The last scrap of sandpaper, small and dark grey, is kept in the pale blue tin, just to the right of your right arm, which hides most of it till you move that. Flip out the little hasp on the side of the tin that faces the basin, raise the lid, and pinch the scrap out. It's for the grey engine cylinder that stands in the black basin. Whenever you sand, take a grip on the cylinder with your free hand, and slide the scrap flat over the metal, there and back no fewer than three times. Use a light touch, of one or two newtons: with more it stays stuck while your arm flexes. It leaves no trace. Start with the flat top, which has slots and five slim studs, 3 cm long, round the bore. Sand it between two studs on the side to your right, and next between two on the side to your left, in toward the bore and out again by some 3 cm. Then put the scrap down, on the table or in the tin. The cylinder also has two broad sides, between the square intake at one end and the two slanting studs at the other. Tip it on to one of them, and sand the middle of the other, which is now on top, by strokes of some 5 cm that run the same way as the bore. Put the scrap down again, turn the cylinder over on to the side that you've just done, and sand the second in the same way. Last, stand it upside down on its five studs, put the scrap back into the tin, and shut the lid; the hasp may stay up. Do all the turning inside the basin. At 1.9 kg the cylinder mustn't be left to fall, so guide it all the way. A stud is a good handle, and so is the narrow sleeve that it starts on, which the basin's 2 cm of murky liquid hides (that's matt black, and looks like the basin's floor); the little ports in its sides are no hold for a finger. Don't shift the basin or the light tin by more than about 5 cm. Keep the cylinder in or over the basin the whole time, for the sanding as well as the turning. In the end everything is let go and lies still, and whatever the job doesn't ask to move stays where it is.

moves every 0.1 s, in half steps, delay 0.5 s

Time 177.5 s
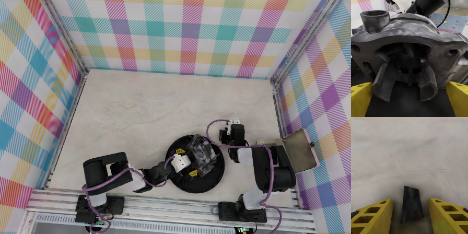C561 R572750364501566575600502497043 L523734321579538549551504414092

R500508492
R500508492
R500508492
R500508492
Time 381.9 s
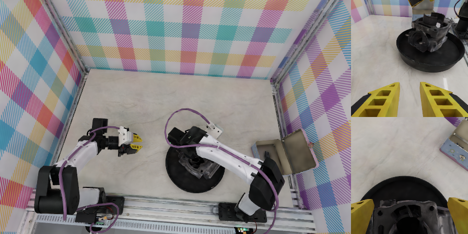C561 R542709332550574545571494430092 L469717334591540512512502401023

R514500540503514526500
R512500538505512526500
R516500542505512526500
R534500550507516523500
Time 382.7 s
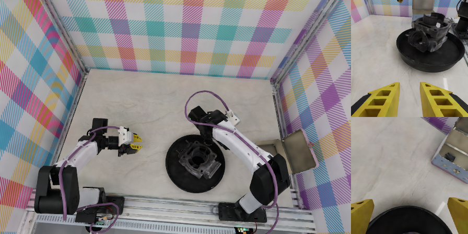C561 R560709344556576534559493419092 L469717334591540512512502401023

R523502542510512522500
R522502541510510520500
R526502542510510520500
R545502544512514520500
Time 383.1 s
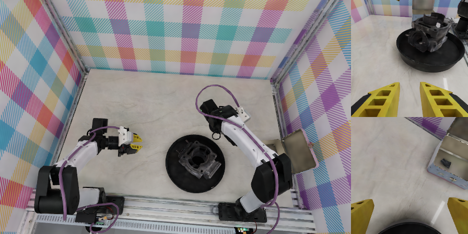C561 R570709348559576529552493415092 L469717334591540512512502401023

R528502541512510520500
R526500540514508520500
R530500541516508519500
R549498541516512517500
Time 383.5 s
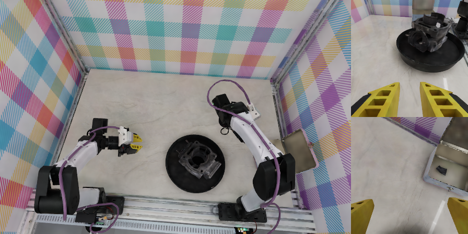C561 R581709350561575524544493411092 L469717334591540512512502401023

R562498537518516517500
R562498537517514515500
R560496537519512515500
R561496533519512515500
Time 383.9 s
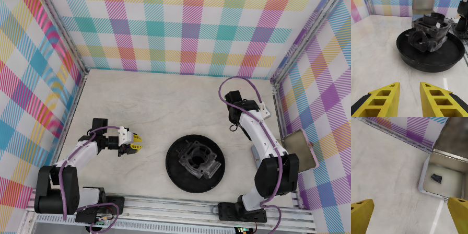C561 R592709351563575519537492407092 L469717334591540512512502401023

R563494531519512513500
R559492531521510512500
R536494538521504512500
R527494535523504512500
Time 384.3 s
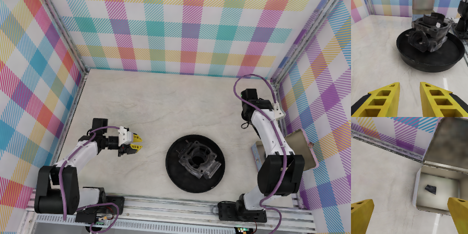C561 R606709350566575511526491404092 L469717334591540512512502401023

R521496537523504512500
R523496532523506512500
R519496533523506512500
R513496536523504512500
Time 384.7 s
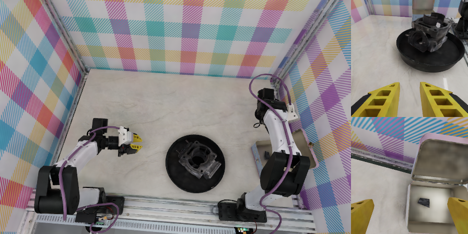C561 R619709347567574504517490402092 L469717334591540512512502401023

R510496539525502512500
R508496539525502512500
R508496539525502512500
R506496540525502512500
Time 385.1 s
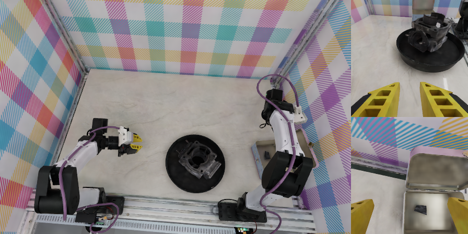C561 R625709345568574501512489401092 L469717334591540512512502401024

R506496540525502512500
R502496542525500512500
R497496545525500512500
R493496548525498512500
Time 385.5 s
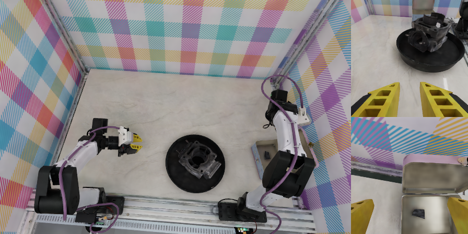C561 R628709344568574498509489401092 L469717334591540512512502401024

R491496549525498512500
R491496549525498512500
R491496549525498512500
R492498542522498510500
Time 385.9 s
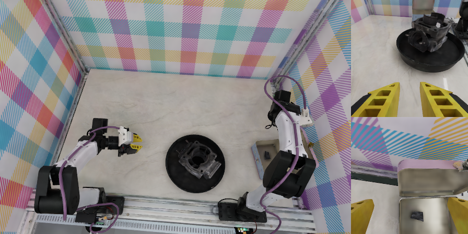C561 R630709342568574497507489401092 L469717334591540512512502401024

R492502530516498509500
R493504518510500508500
R496504509507500505500
R496502503
hold
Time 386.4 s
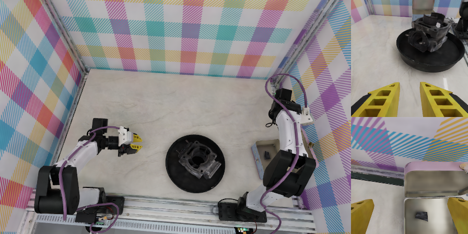C561 R630708346567574501508494400092 L469717334591540512512502401024

R499500494
R499500494
R499500494
R501500494
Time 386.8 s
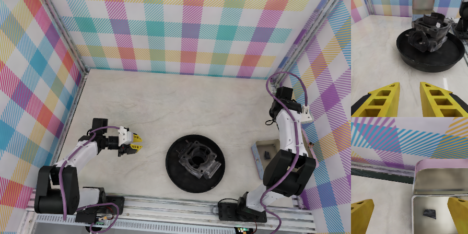C561 R629708349564577506509500400092 L469717334591540512512502401024

R501500494
R499500494
R499500494
R499500494
R501500494
R501498496
R501496496
R502496498
R502496498
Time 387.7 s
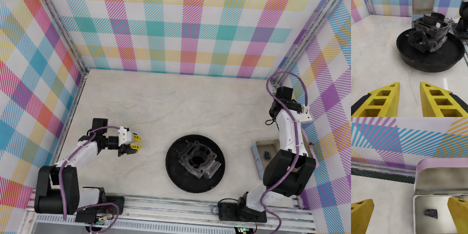C561 R629708349564577506509501400092 L469717334591540512512502401024

R497498507500496502460
R495498515503492504460
R516506509505496505460
R533514504505498505480
R539516501505500505489
